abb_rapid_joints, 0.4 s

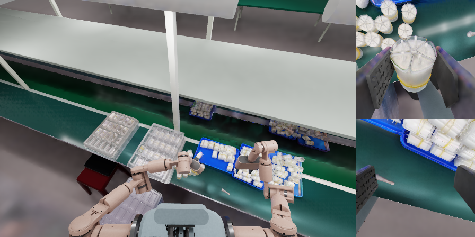R joints -54 65 89 -104 31 139 9, 417 -422 187, -1 -1 -100, -1 -100 1, 82. L joints -142 -114 164 -76 -37 93 -51, 423 -87 219, 17 -26 -95, -59 -80 11, 39. Camera -53 -9 1343, 63 3 -77, 2 -100 -3
T_ROB_R: MoveAbsJ [-53.8,64.6,89.4,-103.7,31.0,138.6,9.1], vmax, fine, tool0;
T_ROB_R: g_MoveTo 82.0;
T_ROB_L: MoveAbsJ [-142.2,-114.5,163.9,-75.9,-37.1,93.0,-51.0], vmax, fine, tool0;
T_ROB_L: g_MoveTo 39.2;

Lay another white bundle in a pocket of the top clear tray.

T_ROB_L: MoveAbsJ [-158.6,-114.5,165.6,-62.3,-60.7,93.5,-51.7], vmax, fine, tool0;
T_ROB_L: g_MoveTo 28.8;
